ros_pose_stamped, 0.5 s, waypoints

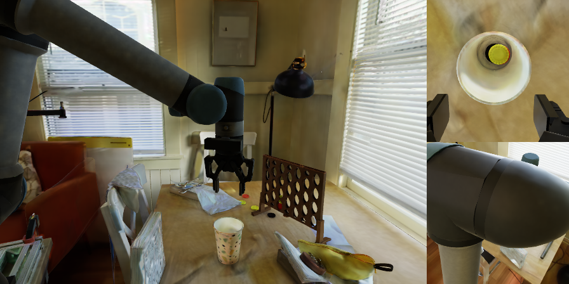R 579 50 222, 1 0 -100, -76 65 0, 60. Camera 278 -531 501, 39 89 -21, 92 -40 0
pose: {position: {x: 0.5791, y: 0.0499, z: 0.2223}, orientation: {x: -0.421, y: 0.907, z: 0.000, w: 0.003}}
gripper: {position: 0.0602}

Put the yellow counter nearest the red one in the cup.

finished: true
